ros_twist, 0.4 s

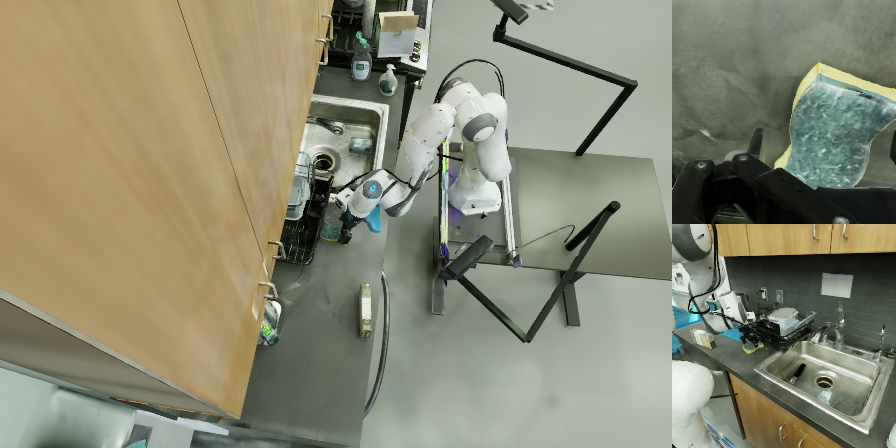R 515 232 157, 29 -1 -96, 2 100 -1, 89. Camera 508 1063 1856, 1 -45 -89, -100 -4 1

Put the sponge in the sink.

twist: {linear: {x: 0.007, y: 0.000, z: -0.021}, angular: {x: 0.00, y: 0.00, z: 0.00}}
gripper: {position: 0.089}
